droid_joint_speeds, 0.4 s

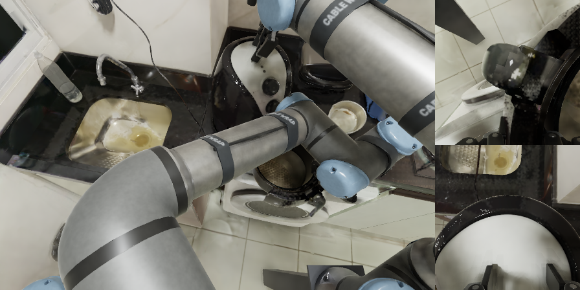R joints -63 -105 -79 -76 105 -54, 605 -109 330, 4 31 -95, 99 -13 0, 58. L joints -146 -129 -71 -72 93 -201, 307 -322 101, 3 6 -100, 58 81 7, 31. Camera 89 -4 773, 45 0 -89, 0 -100 0

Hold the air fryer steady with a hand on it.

[0.00, 0.00, 0.00, 0.00, 0.00, 0.00, 0.33, 0.07, 0.00, -0.01, 0.01, 0.01, 0.07, 1.00]
